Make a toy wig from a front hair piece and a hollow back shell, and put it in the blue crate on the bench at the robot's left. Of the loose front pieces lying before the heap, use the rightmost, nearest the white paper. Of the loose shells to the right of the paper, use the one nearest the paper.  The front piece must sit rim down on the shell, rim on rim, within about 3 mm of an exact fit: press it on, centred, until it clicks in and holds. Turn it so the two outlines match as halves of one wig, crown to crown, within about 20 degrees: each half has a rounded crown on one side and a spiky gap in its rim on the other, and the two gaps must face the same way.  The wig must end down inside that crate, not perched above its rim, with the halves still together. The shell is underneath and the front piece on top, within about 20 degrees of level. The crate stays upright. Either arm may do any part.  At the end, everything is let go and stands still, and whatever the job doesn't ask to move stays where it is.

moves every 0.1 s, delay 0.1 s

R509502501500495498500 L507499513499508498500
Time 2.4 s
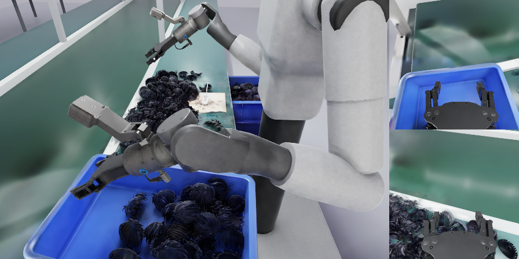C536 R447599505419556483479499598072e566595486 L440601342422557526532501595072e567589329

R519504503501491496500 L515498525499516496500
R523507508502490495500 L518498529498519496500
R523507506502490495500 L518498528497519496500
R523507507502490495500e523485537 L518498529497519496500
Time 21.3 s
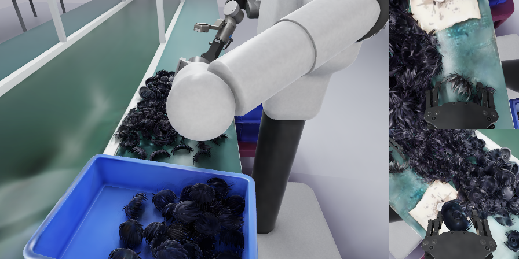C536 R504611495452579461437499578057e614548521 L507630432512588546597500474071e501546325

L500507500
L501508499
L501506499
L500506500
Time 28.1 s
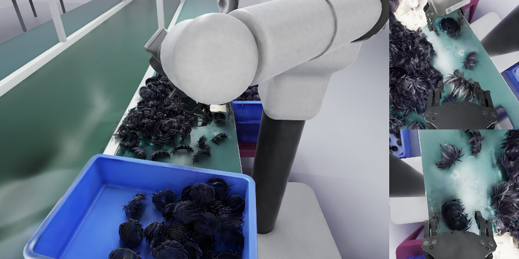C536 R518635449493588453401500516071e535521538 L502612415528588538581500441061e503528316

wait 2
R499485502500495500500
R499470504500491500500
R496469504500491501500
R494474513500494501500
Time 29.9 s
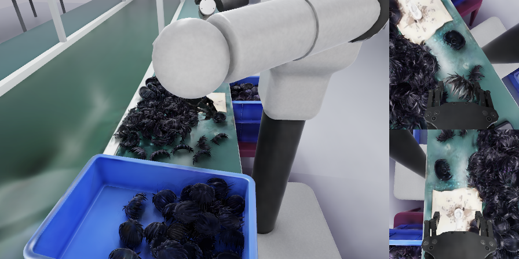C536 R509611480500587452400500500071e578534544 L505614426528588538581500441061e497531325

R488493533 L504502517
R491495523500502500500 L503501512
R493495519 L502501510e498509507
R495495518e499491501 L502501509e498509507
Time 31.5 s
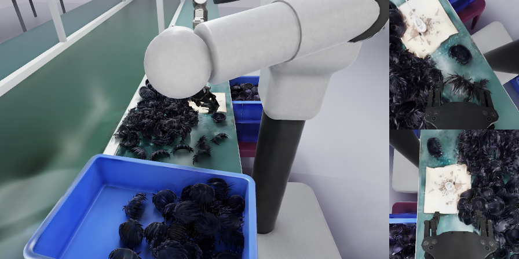C536 R502606501499587450400500502071e580531544 L508615437528588538581500441061e494536335

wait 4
L510504510500502500500
L520508521500503500500
L519507518
L517507516500503500500
L515508518
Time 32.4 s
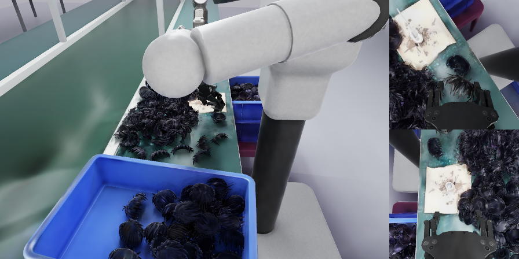C536 R503606501499587450400500502071e580531544 L514618443529588537579500438061e492539341

L516508517500503500500
L509505508
L506506505
L506508506
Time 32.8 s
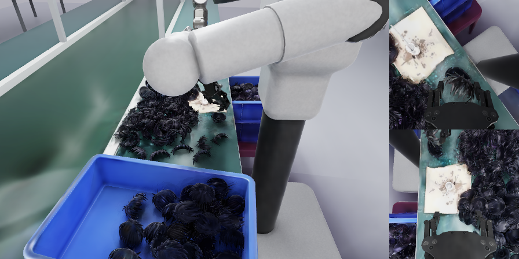C536 R503606501499587450400500502071e580531544 L519620449530588536577500436061e491541347

L508508506500501500500
L506507505
L503505503
L502506501
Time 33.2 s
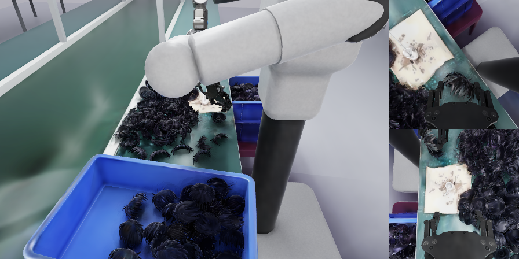C536 R503606501499587450400500502071e580531544 L522622451530588536577501436061e491543350

L500507500
L501508499
L500508499e502508499
L500507499
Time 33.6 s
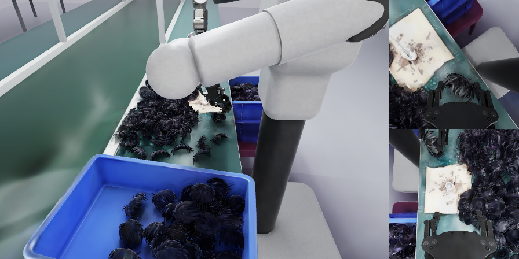C536 R503606501499587450400500502071e580531544 L522625452530588536577501436061e492545351

L501503500
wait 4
L499502500
L499504500
L499506499
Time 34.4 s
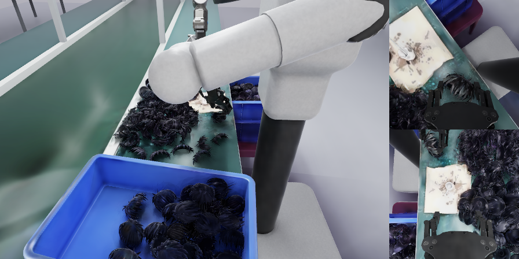C536 R503606501499587450400500502071e580531544 L522626452530588536577501436061e492547350

L500506499
L501505499
L501505499
L501505499
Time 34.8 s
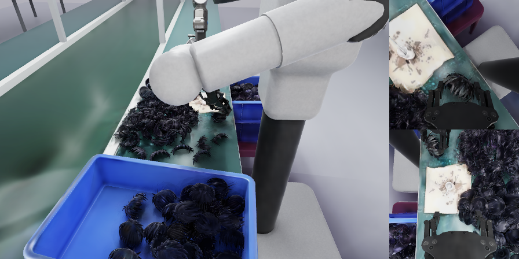C536 R503606501499587450400500502071e580531544 L521628452530588537577501436061e492547351

L501505500
L501505500
L500500500
L500500500
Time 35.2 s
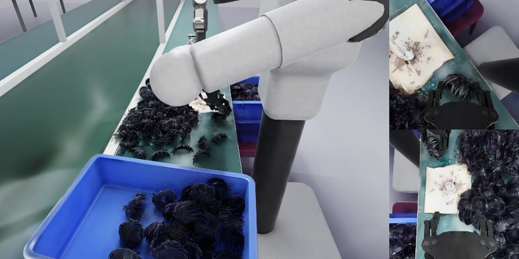C536 R503606501499587450400500502071e580531544 L522629452530588537577501436061e493548351

hold
hold
hold
L500489500
L500478500
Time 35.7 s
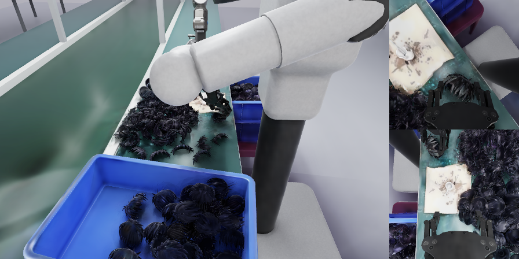C536 R503606501499587450400500502071e580531544 L522628452530588536577500436061e492546351

L499471501
L499471500
L499482501
L499494501
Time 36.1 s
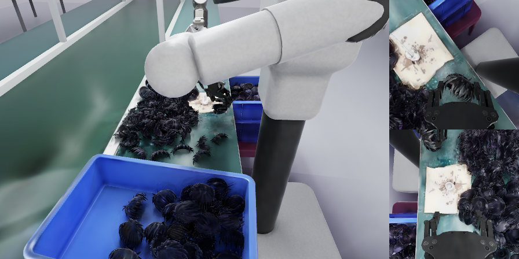C536 R503606501499587450400500502071e580531544 L522618452530588536577501436061e491543349

hold
hold
L488487484500496500500
L476475469500491500500
L472475468501490500500
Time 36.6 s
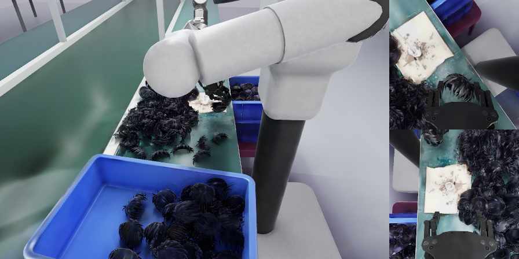C536 R503606501499587450400500502071e580531544 L519614447529588537579500439061e492541345

L478479473501493500500
L480481475500493500500
L487488486500496500500
L486491484500496501500
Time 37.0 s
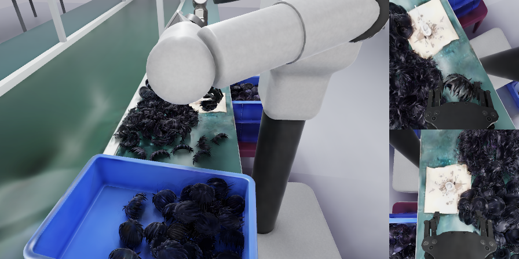C536 R503606501499587450400500502071e580531544 L510607437525588540585500448061e495535330

L482490478501494500500e513498474
L477488474501492500500e517498471
L487493484500495500500
L486494483500496500500
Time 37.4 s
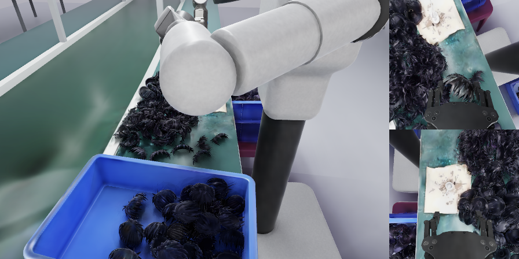C536 R503606501499587450400500502071e580531544 L503603428521588542589500455061e500534321

L481493477500494500500
L475493472500492501500
L485495483500495501500
L485496483500495500500
